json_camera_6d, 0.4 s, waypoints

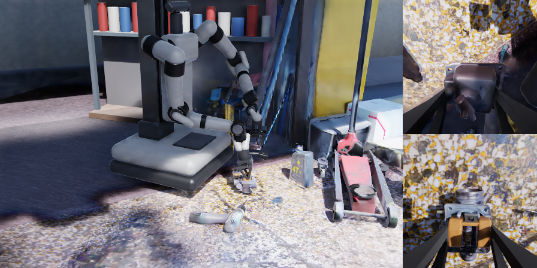R 221 196 1810, 22 93 29, -17 33 -93, 47. L 283 50 1990, -1 94 35, -98 -7 17, 55. Base. Camera 901, 0 -94 -34
{"right": {"position": [0.221, 0.196, 1.810], "rotation": [0.960, -0.159, -0.229, -0.166, 0.334, -0.928], "gripper": 0.047}, "left": {"position": [0.283, 0.050, 1.990], "rotation": [-0.182, 0.344, -0.921, -0.983, -0.073, 0.167], "gripper": 0.055}, "base": [0.000, 0.000, 0.000]}

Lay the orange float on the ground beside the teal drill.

{"right": {"position": [0.221, 0.190, 1.808], "rotation": [0.961, -0.157, -0.228, -0.166, 0.334, -0.928], "gripper": 0.042}, "left": {"position": [0.283, 0.050, 1.991], "rotation": [-0.182, 0.346, -0.921, -0.983, -0.074, 0.167], "gripper": 0.048}, "base": [0.000, 0.000, 0.000]}
